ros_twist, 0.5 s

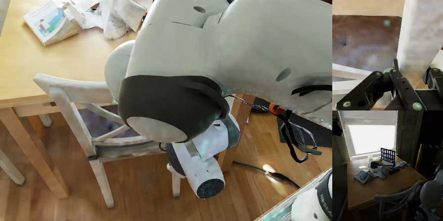R 483 26 -144, 83 -34 -43, -38 -93 1, 34. Camera 8 388 651, 53 -34 -77, -54 -84 0

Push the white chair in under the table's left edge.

twist: {linear: {x: -0.009, y: -0.028, z: -0.008}, angular: {x: 0.01, y: 0.00, z: 0.00}}
gripper: {position: 0.000}
